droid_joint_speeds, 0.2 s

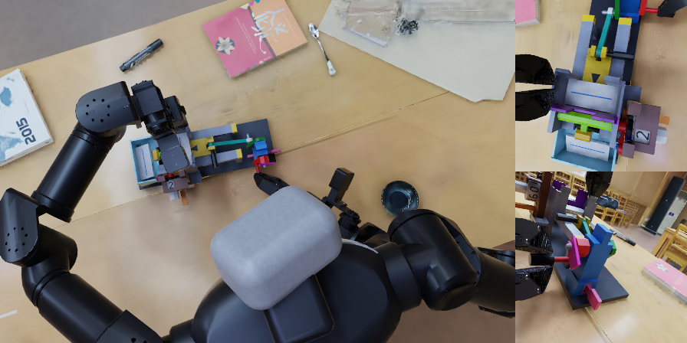R joints 29 -38 41 -116 -72 -18 -8, 287 -55 54, 78 47 -41, -8 -58 -81, 15. L joints -67 35 -75 -85 -29 -40 -79, 455 90 134, 5 -8 -100, 0 100 -8, 3. Camera 96 24 1403, 15 -6 -99, -35 -94 0

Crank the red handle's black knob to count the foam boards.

[0.00, -0.01, 0.00, 0.00, -0.01, 0.00, 0.00, 1.00, 0.00, 0.00, 0.00, 0.00, 0.00, 0.00, 0.00, 0.97]
